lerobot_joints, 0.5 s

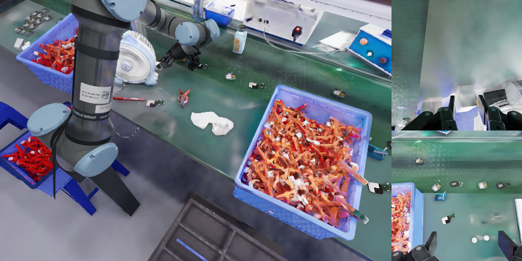R joints -72 -54 -112 -78 82 15, 373 -535 409, 46 0 -89, 2 -100 1, 88. L joints -92 -123 -99 -75 134 58, 527 511 44, -30 71 -64, -94 -34 5, 38. Camera -88 -82 698, 48 30 -82, 54 -84 0
{"right_j1.pos": -71.9, "right_j2.pos": -53.6, "right_j3.pos": -112.3, "right_j4.pos": -77.9, "right_j5.pos": 81.7, "right_j6.pos": 14.9, "right_grip.pos": 100, "left_j1.pos": -92.1, "left_j2.pos": -122.9, "left_j3.pos": -99.1, "left_j4.pos": -74.9, "left_j5.pos": 134.4, "left_j6.pos": 57.8, "left_grip.pos": 43}

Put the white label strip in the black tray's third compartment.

{"right_j1.pos": -71.9, "right_j2.pos": -53.6, "right_j3.pos": -112.3, "right_j4.pos": -77.9, "right_j5.pos": 81.7, "right_j6.pos": 14.9, "right_grip.pos": 100, "left_j1.pos": -91.7, "left_j2.pos": -123.1, "left_j3.pos": -99.7, "left_j4.pos": -73.9, "left_j5.pos": 134.6, "left_j6.pos": 58.3, "left_grip.pos": 43}
